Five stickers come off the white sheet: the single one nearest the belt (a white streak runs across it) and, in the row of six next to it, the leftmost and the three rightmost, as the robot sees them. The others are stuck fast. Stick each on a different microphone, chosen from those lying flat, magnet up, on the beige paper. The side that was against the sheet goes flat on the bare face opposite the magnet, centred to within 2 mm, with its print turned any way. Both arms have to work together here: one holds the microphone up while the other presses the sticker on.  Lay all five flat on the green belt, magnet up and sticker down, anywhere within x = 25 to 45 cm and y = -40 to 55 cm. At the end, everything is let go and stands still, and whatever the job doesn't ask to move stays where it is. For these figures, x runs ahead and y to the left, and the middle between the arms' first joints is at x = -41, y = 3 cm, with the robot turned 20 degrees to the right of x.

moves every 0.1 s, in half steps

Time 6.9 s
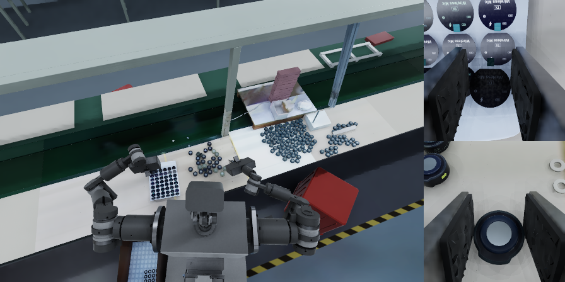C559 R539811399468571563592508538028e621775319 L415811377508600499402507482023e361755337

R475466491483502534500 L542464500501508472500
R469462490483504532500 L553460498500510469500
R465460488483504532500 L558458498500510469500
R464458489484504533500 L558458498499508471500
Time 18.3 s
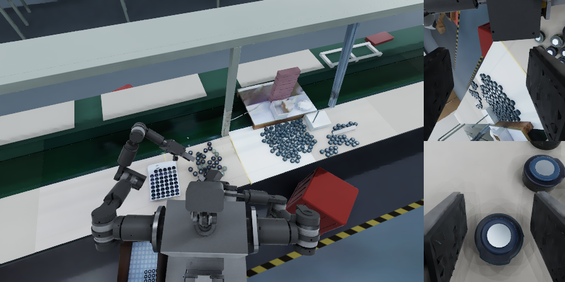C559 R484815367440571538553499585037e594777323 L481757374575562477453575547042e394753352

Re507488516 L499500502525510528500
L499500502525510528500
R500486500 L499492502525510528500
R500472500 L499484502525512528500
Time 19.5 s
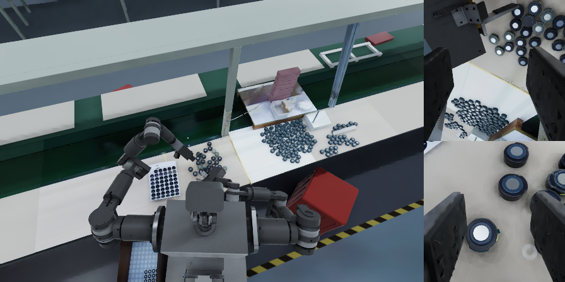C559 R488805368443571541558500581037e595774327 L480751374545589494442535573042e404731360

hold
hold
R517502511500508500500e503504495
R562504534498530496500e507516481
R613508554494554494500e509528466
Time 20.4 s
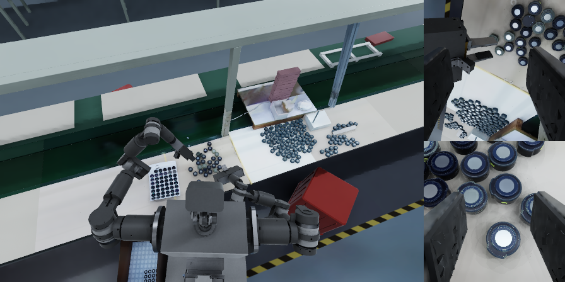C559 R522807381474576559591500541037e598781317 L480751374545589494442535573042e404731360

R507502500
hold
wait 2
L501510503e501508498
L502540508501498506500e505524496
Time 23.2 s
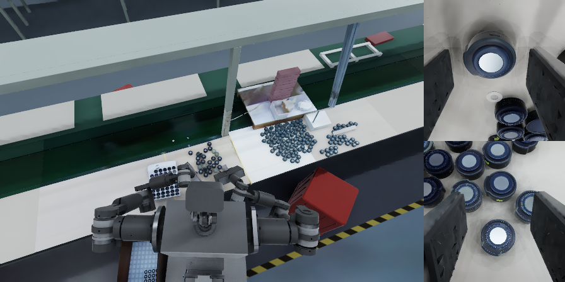C559 R523807381475576559592499540037e598781317 L488816365521597513446500584042e415773338

L502514501
L502506501
L502504501
hold
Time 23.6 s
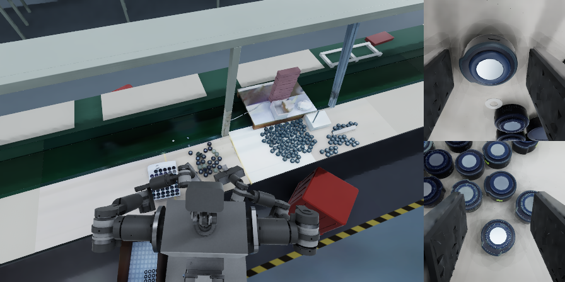C559 R523807381475576559592499540037e598781317 L488818365521597513446500584042e415774338

L500500500500500500480
L500500500500500500480
L500500500500500500493
L500500500500500500493
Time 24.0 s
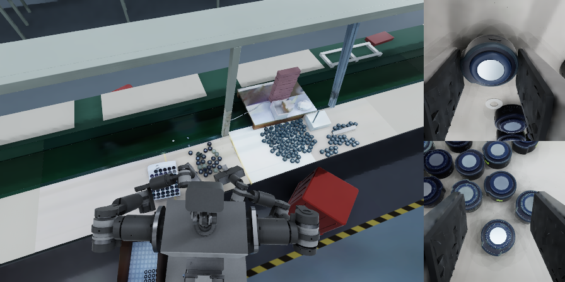C559 R523807381475576559592499540037e598781317 L488818365521597513446500584030e415774338

L500486500500500500493
L500472500
L477448521500492500490
L457426542500484500490
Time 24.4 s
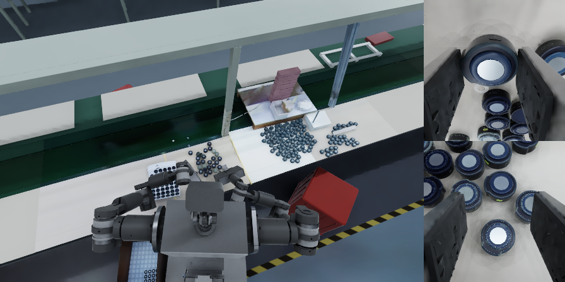C559 R523807381475576559592499540037e598781317 L484810368520597514443500582030e415771341

L447426554502482501490
L441434560502482501490
L440436562500482500490e466452540
L438438562500480500490e459446543
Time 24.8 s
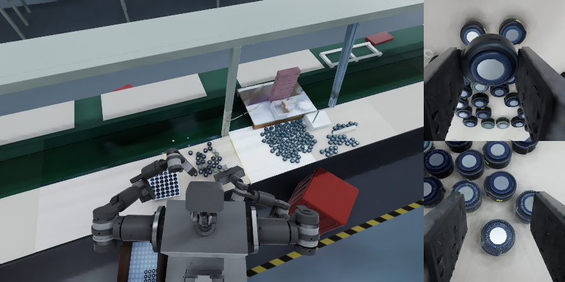C559 R523807381475576559592499540037e598781317 L473795381518597517432500573029e411762348

L436440564500482500490
L436442564500482500490
L463468536500490500490
L493492507e488486509
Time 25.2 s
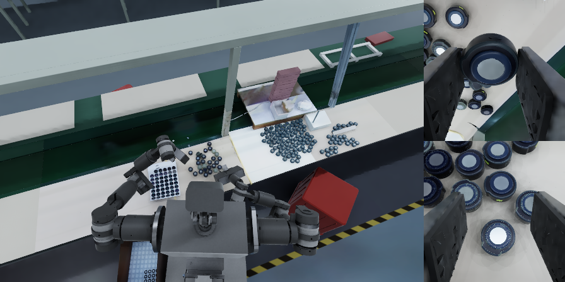C559 R523807381475576559592499540037e598781317 L462786392516597519425499566029e405755353

Le491492504
hold
hold
hold
L500504504e496496502
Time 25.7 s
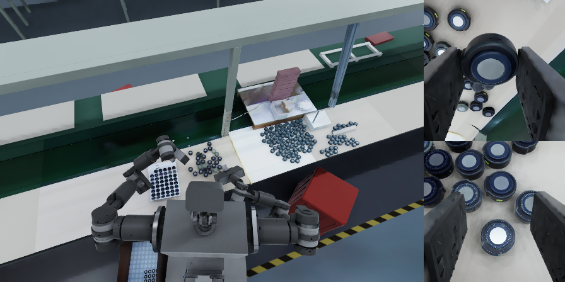C559 R523807381475576559592499540037e598781317 L463786391516597518425500566029e404754353

L496518518497496501490e488492504
L488538535493492503490e480484509
L478554550493490503490e472476511
L464564565493484503490e465472511
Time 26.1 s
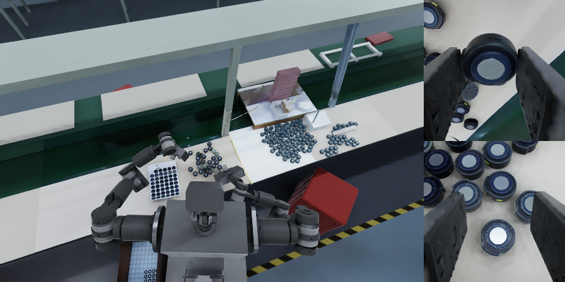C559 R523807381475576559592499540037e598781317 L460794398514598516422501562029e400751354

L444570578494478501490e460466511
L423570589497472501490e457464509
L402564597500468500490e460462508
L388554597504468500490e461462506
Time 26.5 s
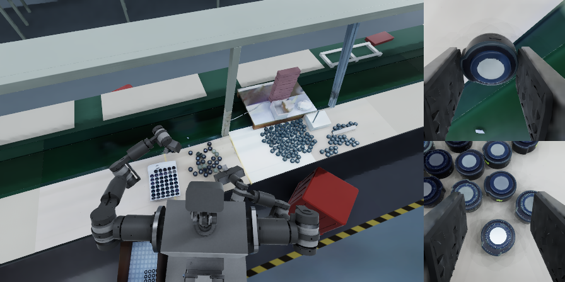C559 R523807381475576559592499540037e598781317 L441811420509598516409502542029e391743357

L381540589507468500490e465466504
L387526576507472500490e468472502
L407516558507478500490e478478501
L444508533506486501490e486486500
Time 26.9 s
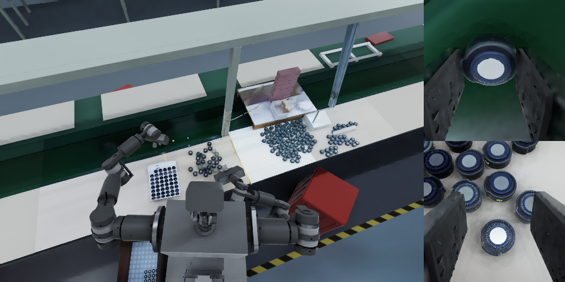C559 R523807381475576559592499540037e598781317 L420817434505597523403500525029e385737357

L478502512e496494500
L496500502
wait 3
L500502500
L500504500
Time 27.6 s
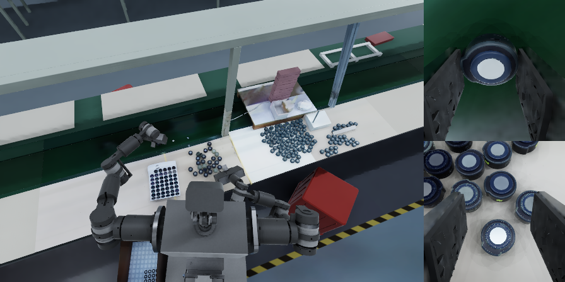C559 R523807381475576559592499540037e598781317 L418817435505597523403499524029e384737357

L500504500
L500504500e509526494
L500504500e509530494
L501508498
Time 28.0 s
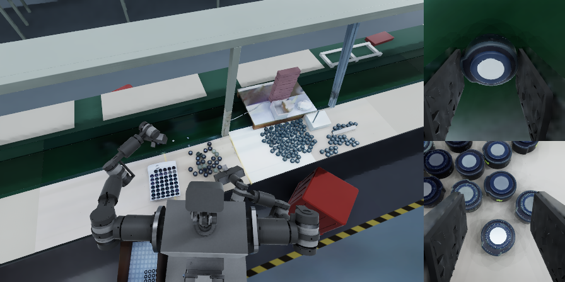C559 R523807381475576559592499540037e598781317 L418817436505597524403499523029e385740356

L500506500
L500504500
L500504500
L500504500
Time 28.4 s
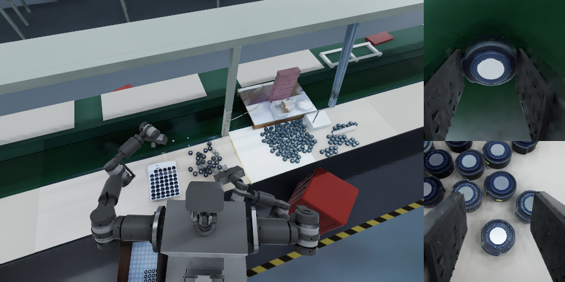C559 R523807381475576559592499540037e598781317 L418818435505597524403499523029e386741356

L500506500
L500506500
L500504500
L500504500
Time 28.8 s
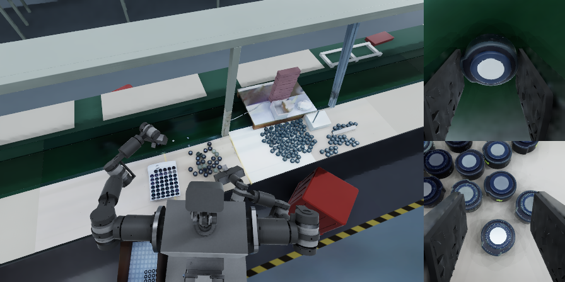C559 R523807381475576559592499540037e598781317 L418819435505597524403499523029e386741356

L500504500e504512498
L500504500e504512498
L501504498
L500504500
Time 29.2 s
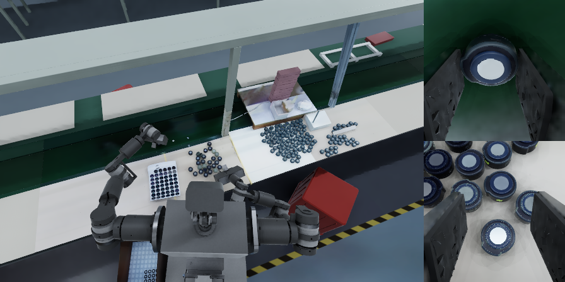C559 R523807381475576559592499540037e598781317 L418820436505597524403499523029e386743356

L500504500
L500504500
hold
L500500500
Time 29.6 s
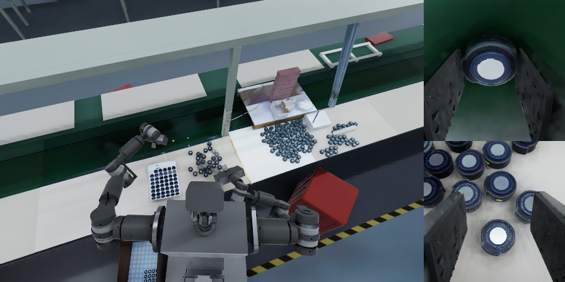C559 R523807381475576559592499540037e598781317 L418820436505597524403499523029e387743356

hold
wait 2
L500500500500500500514
L500500500500500500513
hold
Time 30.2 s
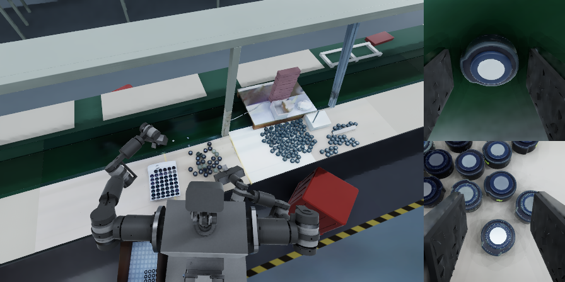C559 R523807381475576559592499540037e598781317 L418820436505597524403499523042e387743356

hold
L500484500
L500468500
L501450479491494499490
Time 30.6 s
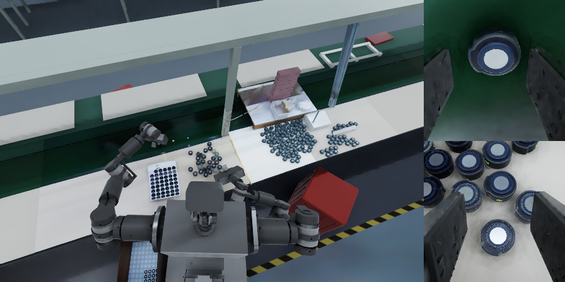C559 R523807381475576559592499540037e598781317 L419818435505597524403499524042e386742356

L502438459484486499490
L502442447481486500500
L501450437481488500500
L502472463490492501500
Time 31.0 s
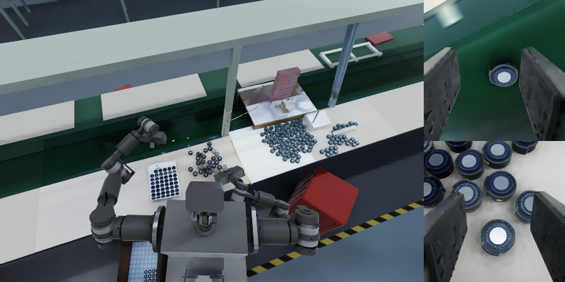C559 R523807381475576559592499540037e598781317 L419805423503599510401502513034e385736357

L500494493
hold
hold
L502504485495496497500e497504498
L507510443480484495500e496516495
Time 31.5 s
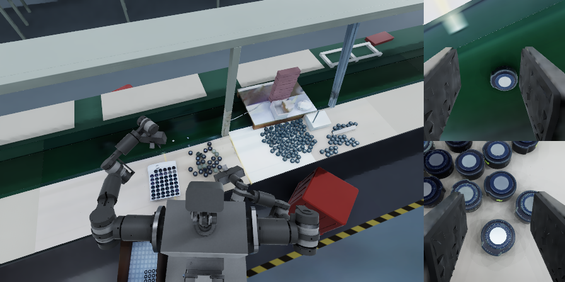C559 R523807381475576559592499540037e598781317 L419804422504600509401503511033e384736357

L511514399465474495500e496528491
L513510374458470495500e494536487
L507502372456470499500e492536486
L500494394464476501500e496530488
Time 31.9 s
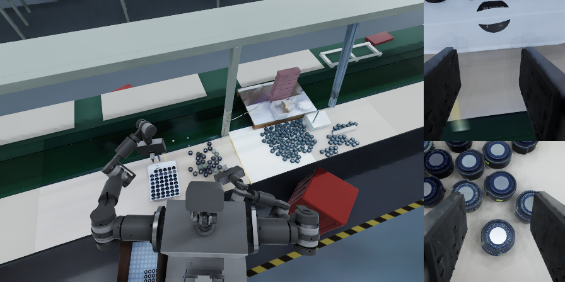C559 R523807381475576559592499540037e598781317 L421806394508597477401504484033e383743354

L498494435477488502500e496520491
L497498475492496502500e499508497
L500500496
hold
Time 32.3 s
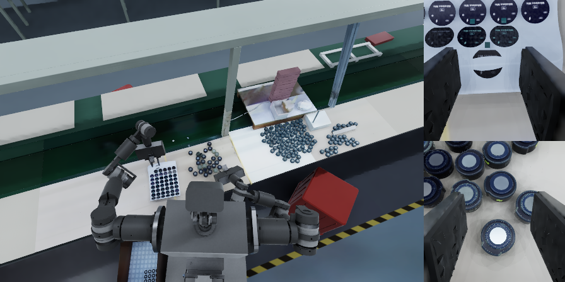C559 R523807381475576559592499540037e598782317 L421805389508596471402502481033e383746353

hold
hold
R500512500502500501500 L502508497
R500524500504500500500 L504518490
R500528500504500500500 L505520489
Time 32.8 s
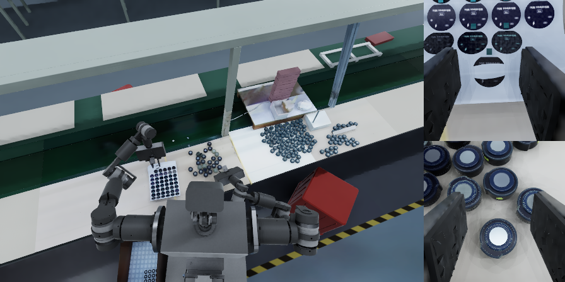C559 R523809381474575561592499540037e600782315 L422807388508595471402503481033e383747353

R500526500505500503500 L505520492
R502520501 L503516495
R502518501506500501500 L501514494
R500518500510500504500 L501516494
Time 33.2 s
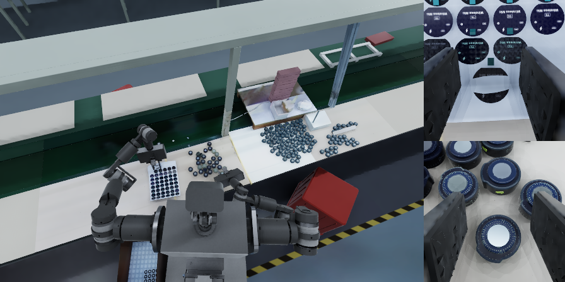C559 R523815381473571564592500540037e603784311 L422811386508595471402503480033e382750352

R501516498 L502514497
R500510500 L501508498
R499504502e495506490 L501504498497500501500
Re495506490
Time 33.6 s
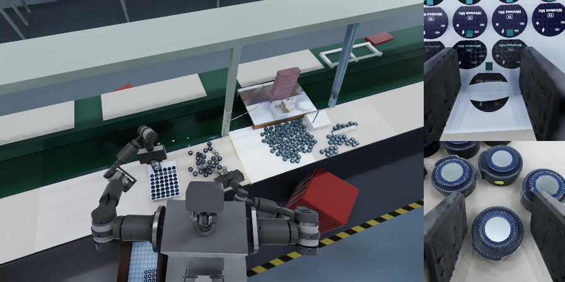C559 R523817381472571565592499540037e604785309 L422812385508595470402502480033e382750351

R500500500500500500485 L500502500500500500485
R500502500500500500485 L500502500500500500485
R500500500500500500494 L500500500500500500494
R500500500500500500494 L498500499500500500495
R500484500500500500494 L499486497500500500495
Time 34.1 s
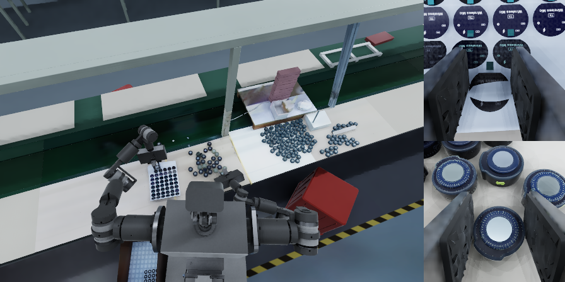C559 R523816381473571565592499540028e604785308 L423812385508595470402502480023e382750351

R500468500500500500504 L501470494500500500505
R493466500493502515500 L513468494503502488500
R488470500486504529500 L525472497504504474500
R485468502483504534500 L535468496506506471500
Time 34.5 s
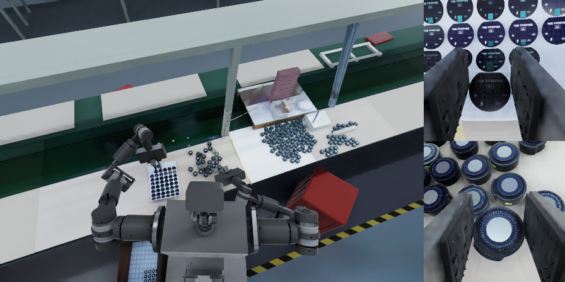C559 R521809381463570561591515538028e604785309 L426805384519594472403514483023e380751350

R482462503482504533500 L544462494506506471500
R480458502483504532500e493504493 L549462493506504471500
R477460502484502533500e491506492 L552462492506504471500
R476460501483502534500 L552462492506504471500
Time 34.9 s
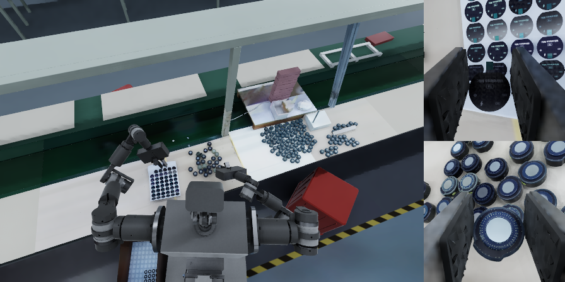C559 R517801382448566553585542532028e604786308 L437797383538589476408536487023e378754347

R477458502482504533500 L554462493506504471500
R477458502483504532500 L555462492506506471500
R477458502484504533500 L555462492506506471500
R476458504483504534500 L556462493506504471500
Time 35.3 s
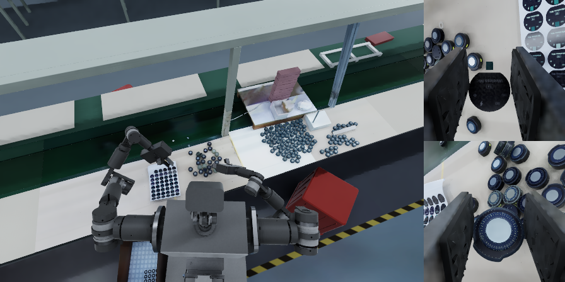C559 R512791383433558547572565523028e603786308 L449789381556580478417556492023e378757345

R475458503484502533500 L557460491506504471500
R475460503483502532500 L557462491505506470500
R475460503482504533500 L559462492505506470500
R475458503483504534500e478508486 L560460490506504471500
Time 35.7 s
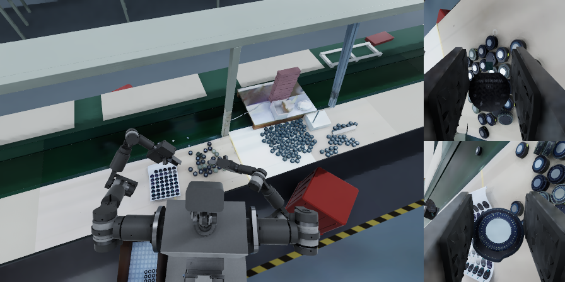C559 R507783383422547542556582513028e600787307 L460781380570568478430571497023e381761344

R475458503484504533500 L560460490506504471500
R475458503483504532500 L560460490506506471500
R475458503482502533500 L562460491506506471500
R475458503483502534500 L562460491506504471500
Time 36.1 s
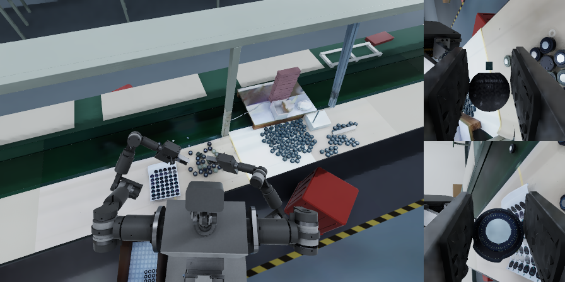C559 R501773384413529539531595499028e595788305 L475772377584550478450586504023e387767341

R475458503484504533500 L561460489505504473500
R477462502483504532500e500502493 L557464491506504471500
R479464503482504533500e509502494 L552466492506506471500
R486474503484504533500 L539474494504506472500
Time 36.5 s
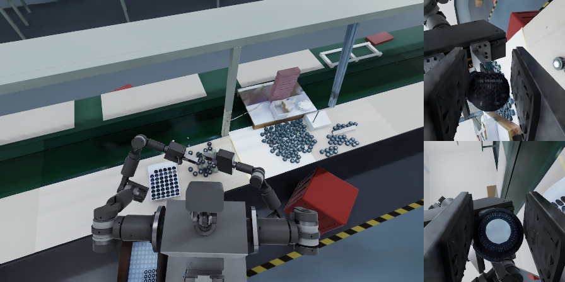C559 R496765385409511539506599485028e594789302 L487764375592531477470595511023e394771339

R489482503484502533500 L529480495505504470500
R494492501490502520500 L514490497503502483500
hold
Re511498505
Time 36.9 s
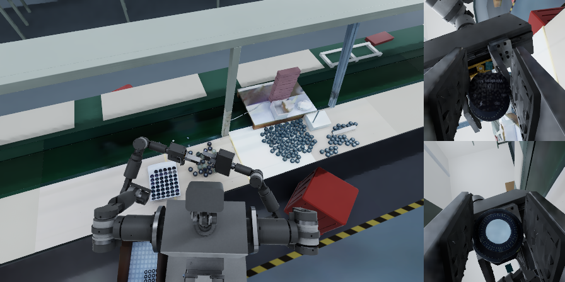C559 R494763385408502539494598479028e592790299 L490762375594522476480597512023e397774337

Re510498506
hold
hold
hold
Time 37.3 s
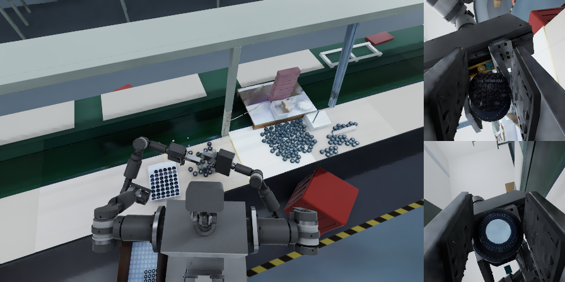C559 R495763385408502540494598480028e593790299 L490762375594522476480597512023e397774337

hold
L502500508
L504498517
L509498512
L512502507
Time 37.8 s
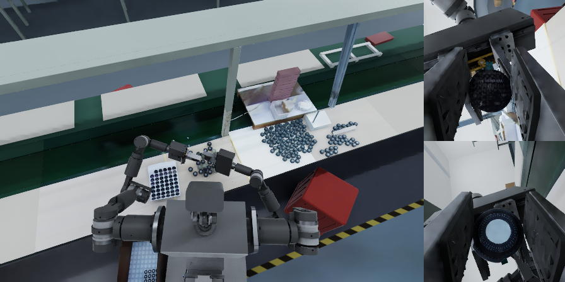C559 R495763385408502540494598480028e593790299 L491762377594522475481597512023e398772338

L511502505
L511500505
L510502504
L508500505
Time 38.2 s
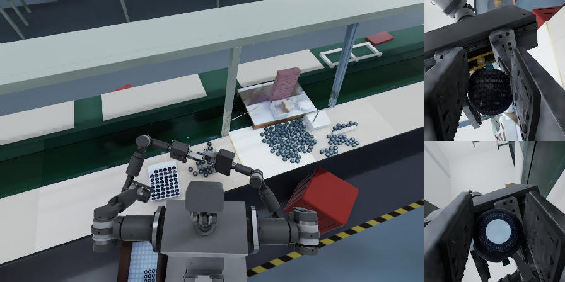C559 R495763385409502540494598480028e593790299 L493763378594522475481597512023e399772339

L505500503500500500515
L502500501500500500515
L500500500500500500505
L498500499
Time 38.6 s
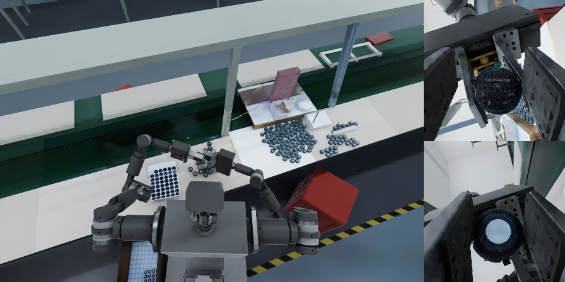C559 R495764385409503540494598480028e594790299 L494762378594522475481597512037e400772339

L490500496
L483498494
L486498500500500500473
L492498509500500500473
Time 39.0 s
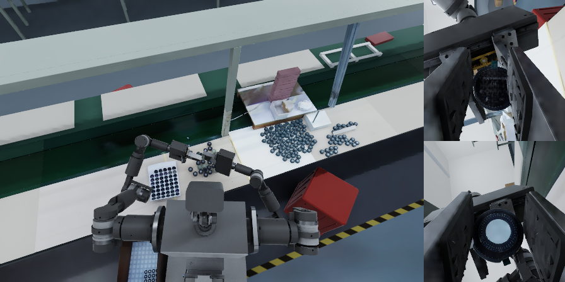C559 R495764385408503540494598480028e593790299 L492762378594522475481597512016e399772339

L499498506500500500492
L503498502
L508500503
L510502504
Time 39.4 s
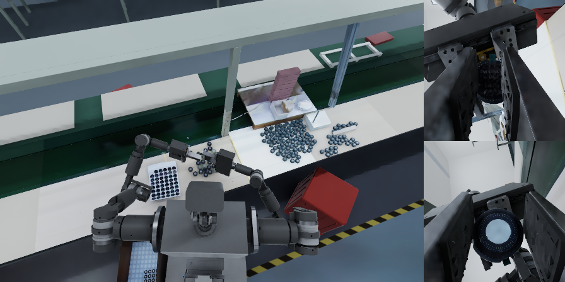C559 R495764385408503540494598480028e593790299 L492762379594522475481597512012e399771339

L508502503
L505500503
L494498499
L485496493
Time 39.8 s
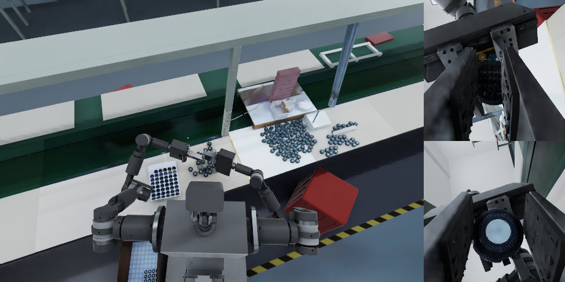C559 R495764385408502540494598480028e593790299 L492762379594522475481597512012e399771340

L482494491500500500530
L485492490500500500530
L487492490500500500508e504508490
L487492490e504508490
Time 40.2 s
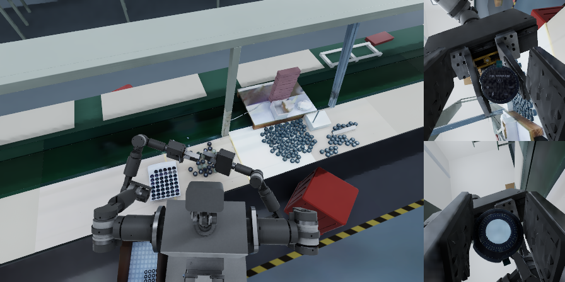C559 R495763385408502540494598480028e593790299 L489760377594522476481597512042e398772338

L489492491
L493496496
L476482490
L457468482
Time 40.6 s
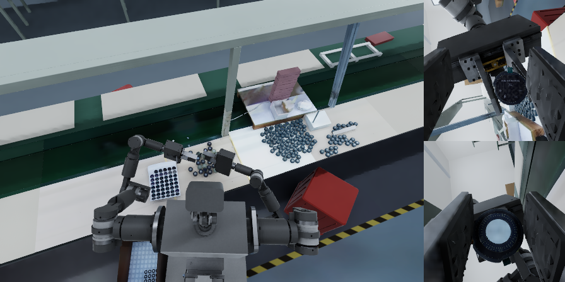C559 R495763385408502540494598480028e593790299 L486757375594522475481597512042e396773338

L471482489
L494498499
hold
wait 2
R491508492504496493500e501498506
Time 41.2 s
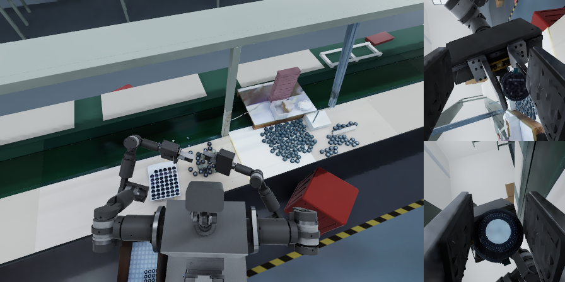C559 R495763385408502540494598480028e593790299 L482755374595521476481597512042e394773337

R468530475519490477500e499494513
R449558457536482457500e498492522
R440584441551474440500e497488531
R445604437565468430500e494484536
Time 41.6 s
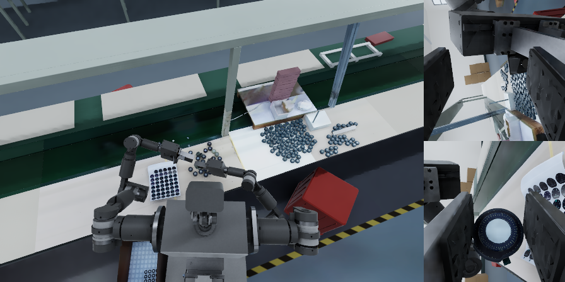C559 R485775376407522530525597507028e593788304 L482755374595521476481597512042e394773337

R462618443573462421500e495482539
R483618456576460420500e492480540
R503606473575460424500e492480535
R516590486569462430500e493482531
